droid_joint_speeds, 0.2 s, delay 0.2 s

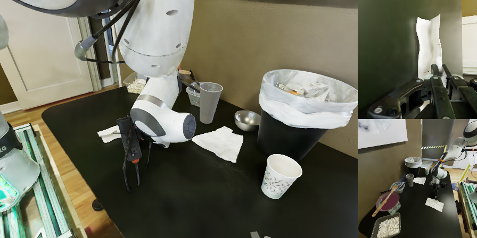R joints -62 54 39 -136 23 138 -50, 351 98 36, -19 86 -47, 7 49 87, 8. Camera 106 -489 497, 57 62 -55, 76 -65 5

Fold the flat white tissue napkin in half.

[0.00, 0.00, 0.00, -0.01, 0.01, 0.01, -0.01, 1.00]
